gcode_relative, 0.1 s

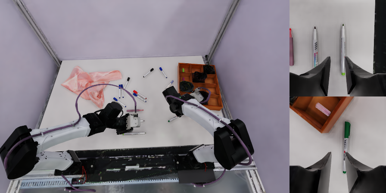R 275 -264 89, 45 -48 -75, -85 -49 -20, 26. L 174 19 83, 10 -72 -69, -99 -2 -12, 26. Camera -126 -48 864, 54 -2 -84, -4 -100 0

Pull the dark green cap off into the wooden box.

T1 G91 G1 X-0.7 Y-0.3 Z-3.1 A0.0 B0.1 C-0.3 S25.8
T2 G91 G1 X0.0 Y0.0 Z0.0 A0.0 B0.0 C0.0 S26.5
